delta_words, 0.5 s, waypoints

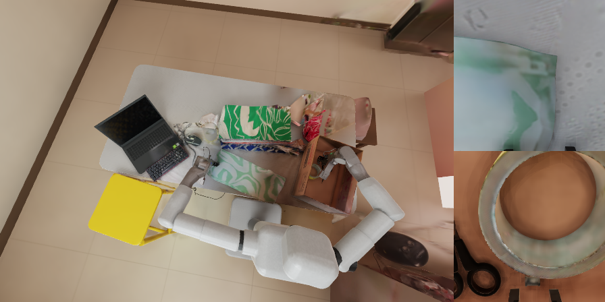R 643 1210 267, 3 100 6, -83 -1 55, 25. L -89 1234 276, 21 94 28, -90 7 42, 45. Camera 1251, 0 96 28, 100 0 0

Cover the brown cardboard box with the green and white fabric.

R right 0 close 1 L down 5 near 1 tipaway 0 close 27
